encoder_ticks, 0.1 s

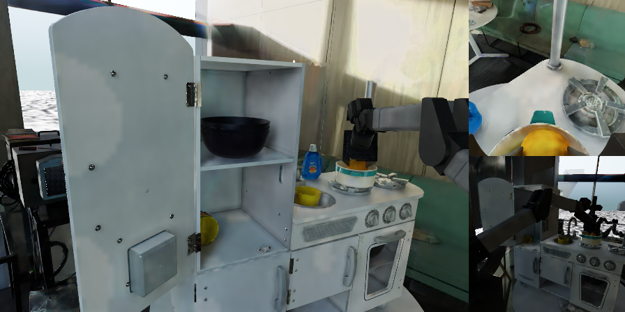R joints -32 154 145 -26 21 12, 548 -401 78, 46 -71 -53, -83 -56 4, 47. Camera 45 476 323, 78 -58 -23, -59 -81 3
1688,3796,3693,1755,2292,2180,47

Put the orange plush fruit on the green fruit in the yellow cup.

1684,3821,3714,1780,2299,2161,42
